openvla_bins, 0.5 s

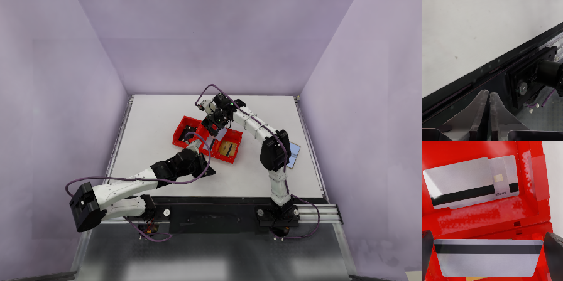R 24 -68 1006, -43 19 88, 53 -74 42, 84. L 6 137 849, 72 -6 69, 65 -27 -71, 0. Camera 969, 0 -52 -86

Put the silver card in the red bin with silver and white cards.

104 130 130 127 120 113 224 128 128 128 129 128 128 0
